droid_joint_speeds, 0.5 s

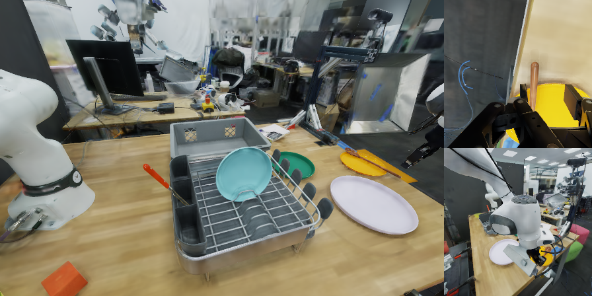R joints -24 24 -3 -131 32 163 -67, 496 -263 86, 21 4 -98, -16 99 1, 46. Camera 180 578 496, 80 -24 -54, -28 -96 2

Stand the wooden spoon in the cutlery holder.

[-0.02, 0.00, 0.02, 0.00, -0.02, 0.01, 0.01, 0.48]
